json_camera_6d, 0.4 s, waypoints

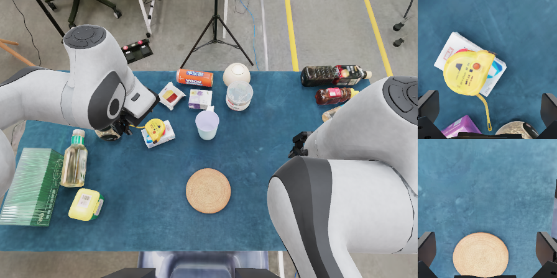R 195 82 523, -1 36 93, 0 93 -36, 85. L -207 -55 700, 0 36 93, -58 76 -29, 85. Camera 825, 0 -38 -93
{"right": {"position": [0.195, 0.082, 0.523], "rotation": [1.000, 0.003, 0.013, 0.002, 0.932, -0.364], "gripper": 0.085}, "left": {"position": [-0.207, -0.055, 0.700], "rotation": [0.814, 0.539, -0.215, -0.580, 0.759, -0.295], "gripper": 0.085}}

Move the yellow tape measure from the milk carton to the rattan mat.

{"right": {"position": [0.195, 0.082, 0.523], "rotation": [1.000, 0.003, 0.013, 0.002, 0.932, -0.364], "gripper": 0.085}, "left": {"position": [-0.195, -0.058, 0.789], "rotation": [0.622, 0.727, -0.291, -0.783, 0.575, -0.237], "gripper": 0.085}}
